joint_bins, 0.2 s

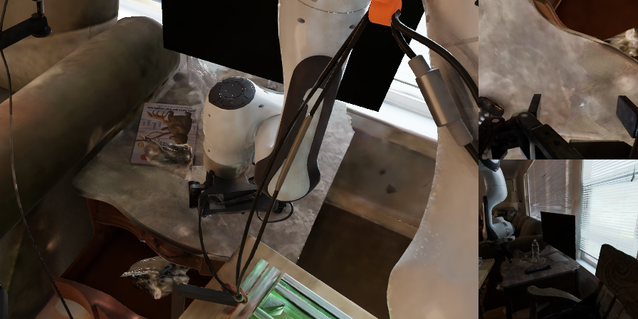R joints 59 42 -3 -132 -68 176 82, 405 -193 91, 2 -9 -100, 73 69 -5, 73. Camera 118 309 875, 32 -60 -73, -82 -56 10

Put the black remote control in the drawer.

135 128 115 128 126 133 144 220
